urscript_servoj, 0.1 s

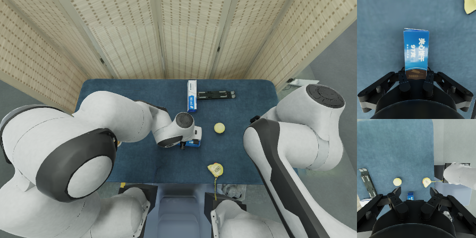R joints 0 -40 0 -155 1 112 46, 319 -245 293, -5 2 -100, -100 2 5, 85. L joints 14 19 -39 -149 38 161 -16, 354 25 24, -1 0 -100, -100 -2 1, 49. Camera 148 16 874, 37 6 -93, 12 -99 -1
servoj([0.0018, -0.6911, -0.0037, -2.7010, 0.0194, 1.9575, 0.7965]) # right
rq_move(0) # right
servoj([0.2444, 0.3354, -0.6847, -2.6072, 0.6567, 2.8017, -0.2710]) # left
rq_move(108) # left

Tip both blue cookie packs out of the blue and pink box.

servoj([0.2479, 0.3304, -0.6901, -2.6071, 0.6495, 2.7915, -0.2678]) # left
